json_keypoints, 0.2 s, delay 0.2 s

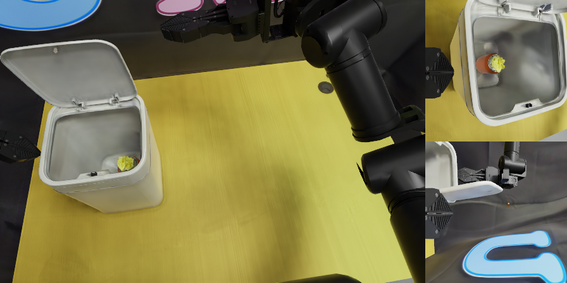R 584 55 434, 5 98 -18, 100 -6 0, 0. L 440 388 270, -3 -49 -87, -100 8 0, 0. Camera 141 32 788, 46 -7 -88, -14 -99 0
{"right": {"points": [577.9, -62.4, 455.5, 574.5, 56.0, 434.1, 594.4, 54.9, 434.0]}, "left": {"points": [444.4, 446.9, 374.4, 430.4, 388.8, 269.8, 450.3, 387.3, 269.9]}}

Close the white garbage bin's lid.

{"right": {"points": [579.3, -55.6, 459.4, 575.9, 63.0, 438.7, 595.8, 61.9, 438.6]}, "left": {"points": [445.0, 451.3, 362.0, 430.0, 392.4, 258.0, 449.9, 390.9, 257.9]}}
